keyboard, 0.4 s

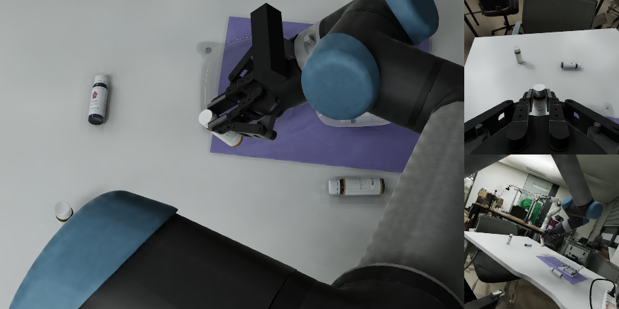R -12 837 512, -69 72 -2, -4 -1 100, 20. Camera 1007, 0 88 48, 100 0 0

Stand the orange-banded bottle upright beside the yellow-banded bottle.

> a52 f19 s48 k2 q1 j16 x20
